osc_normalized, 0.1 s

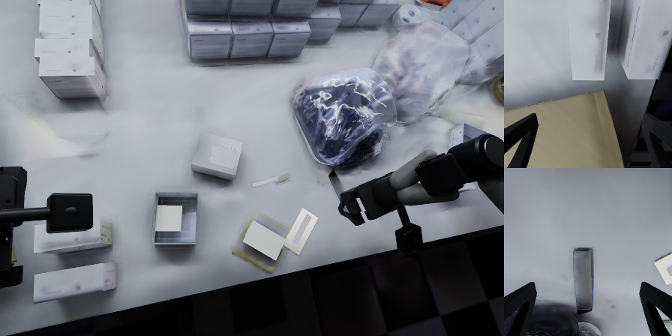R 344 -150 59, 0 0 -100, -21 98 0, 89. L 371 439 174, 0 14 -99, -100 1 0, 89. Camera 295 210 608, 27 -24 -93, -18 -96 19

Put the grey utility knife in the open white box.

[0.001, 0.000, -0.003, 0.000, 0.000, 0.000, -0.97, 0.000, 0.000, 0.000, 0.000, 0.000, 0.000, -0.99]
